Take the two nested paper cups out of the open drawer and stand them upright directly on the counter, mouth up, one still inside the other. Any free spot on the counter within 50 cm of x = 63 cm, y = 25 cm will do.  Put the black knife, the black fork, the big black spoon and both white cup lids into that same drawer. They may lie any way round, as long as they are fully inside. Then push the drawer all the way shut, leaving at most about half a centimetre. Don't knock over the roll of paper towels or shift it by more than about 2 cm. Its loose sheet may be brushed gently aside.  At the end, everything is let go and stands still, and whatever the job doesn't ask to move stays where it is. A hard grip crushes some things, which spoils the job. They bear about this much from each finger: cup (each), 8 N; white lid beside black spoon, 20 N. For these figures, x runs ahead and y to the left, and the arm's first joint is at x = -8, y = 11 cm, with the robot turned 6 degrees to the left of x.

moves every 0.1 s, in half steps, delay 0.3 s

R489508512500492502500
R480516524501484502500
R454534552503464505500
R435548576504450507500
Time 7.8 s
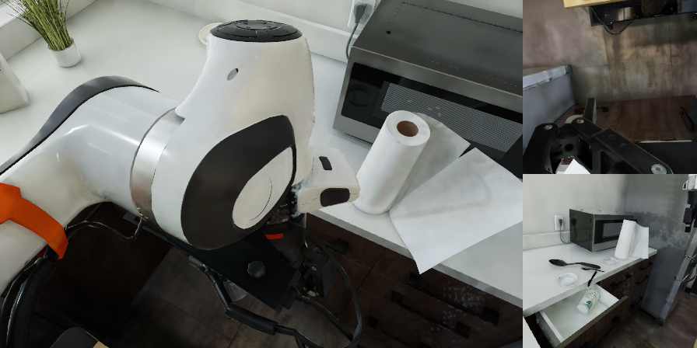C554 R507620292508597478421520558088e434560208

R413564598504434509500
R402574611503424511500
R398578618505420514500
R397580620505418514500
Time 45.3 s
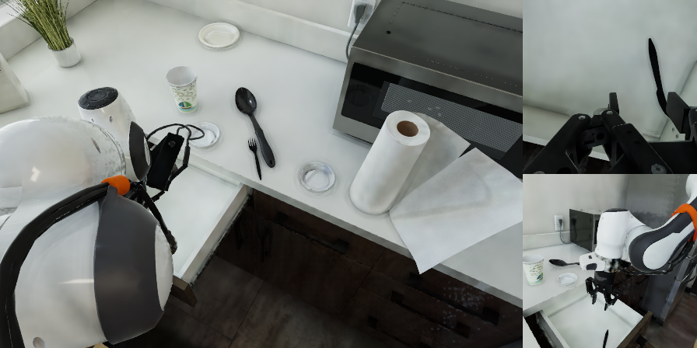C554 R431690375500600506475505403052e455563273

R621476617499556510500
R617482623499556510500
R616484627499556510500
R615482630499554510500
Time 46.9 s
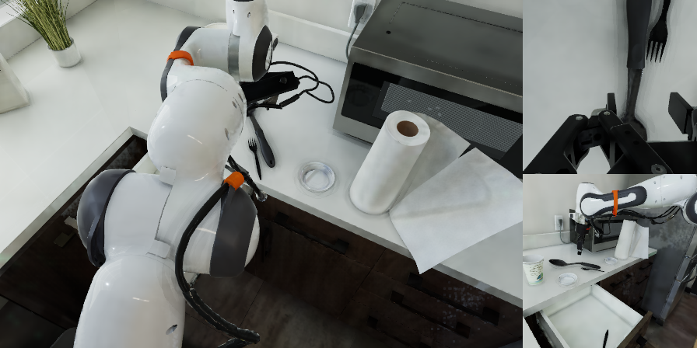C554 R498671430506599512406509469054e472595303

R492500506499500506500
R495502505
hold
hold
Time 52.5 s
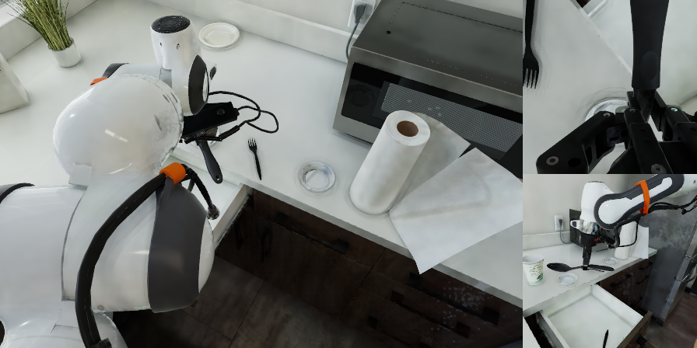C554 R459674402501600509408504461017e461570283

R445496463508496502490
R468514490508498502490
R485536511508500502490
R490548522508500502490
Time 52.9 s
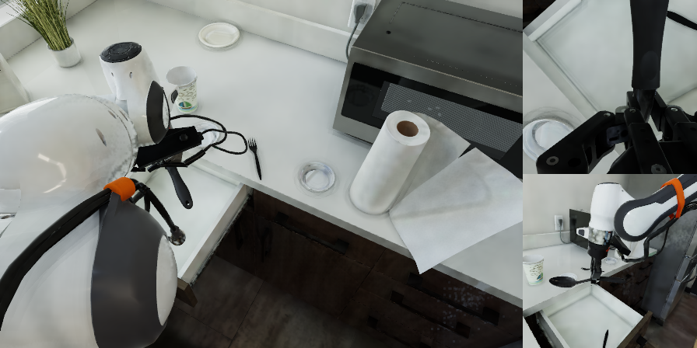C554 R442676386502600508410505456017e456563272

R492558531508500502490
R493562537507500504490
R494564542507500504490
R495564544508500502490
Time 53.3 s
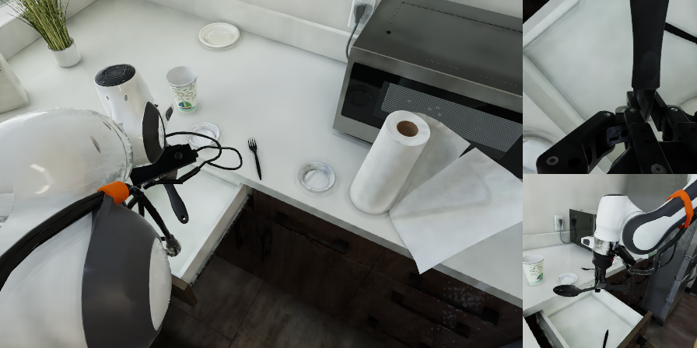C554 R440684381502600509411506456017e455562272

R495566544506500501490
R493566544506500501490
R493566546506500501490
R492566548508500502490
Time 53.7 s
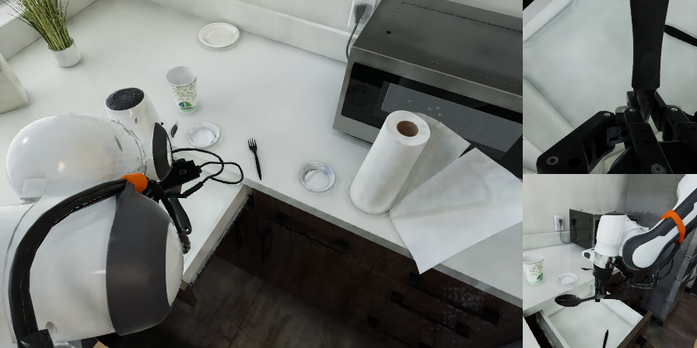C554 R440696380501600509410505456017e456566277

R492568548508500502490
R494568548508500500490
R494570548506500500490
R494570550506500500490
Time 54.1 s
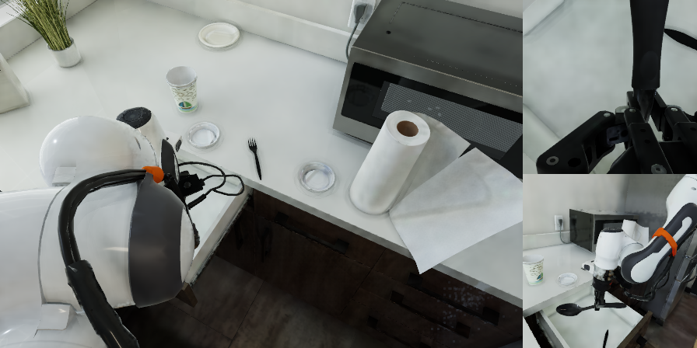C554 R440709380501600509410504456017e457570284

R493556554508500500490
R493544558508500500490
R495526561508500500490
R497514561508500500490
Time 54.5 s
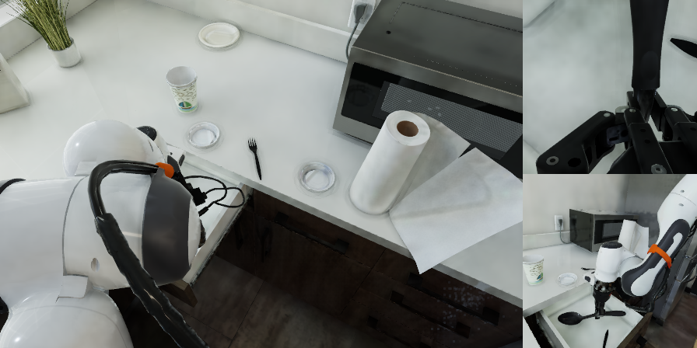C554 R440721378501600508411504455017e457576291

R497502561508500500518
R497496561508500500518
R495494559508500500518
R496492557506500500509
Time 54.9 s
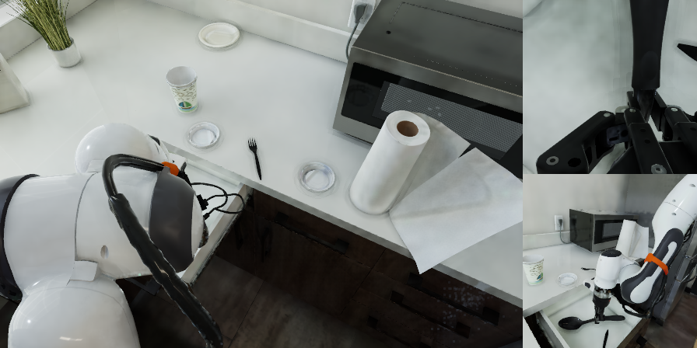C554 R440727378500600509411504455017e457579294

R496494557506500500500
R496494555506500500500
R497494551506500500500
R498492541
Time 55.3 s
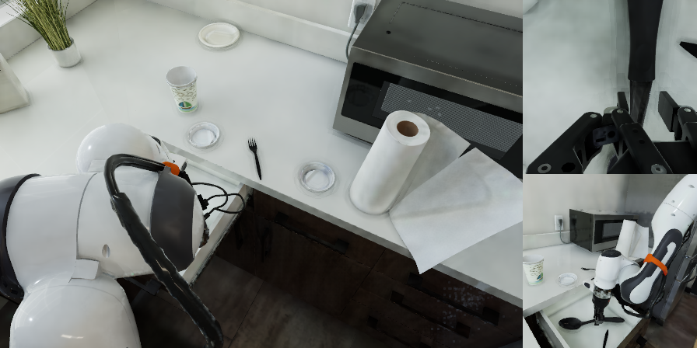C554 R440727379500600509411504455035e457580295

R500492531
R502492517
R502494507
R502496499
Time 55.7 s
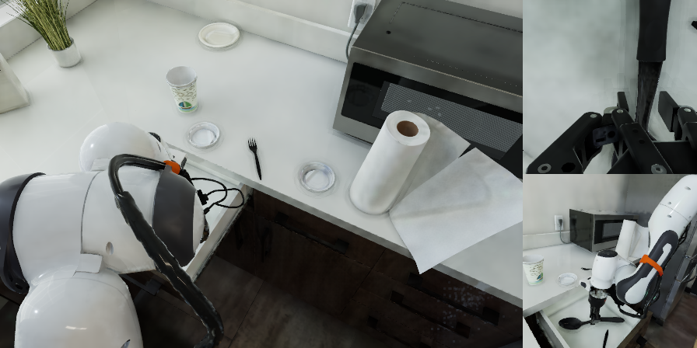C554 R439727384500599511411505455035e457582296

R501496494
R500498492
R500498492
R500498494
